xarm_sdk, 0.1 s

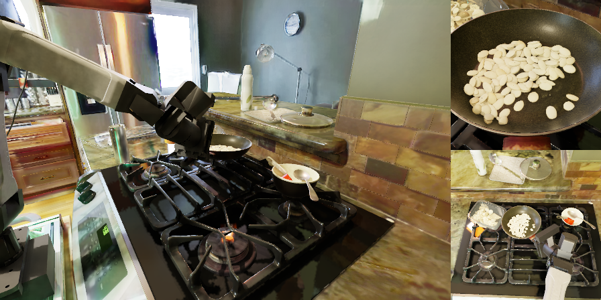R 441 -46 141, 70 52 -49, 57 -82 -4, 27. Camera 173 -548 381, 53 77 -36, 82 -57 -1
arm.set_servo_cartesian([441.2, -45.7, 141.3, -175.3, -60.8, 31.0])
arm.set_gripper_position(306)

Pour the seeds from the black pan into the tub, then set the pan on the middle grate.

arm.set_servo_cartesian([455.0, -50.1, 170.5, -186.3, -64.4, 35.6])
arm.set_gripper_position(0)
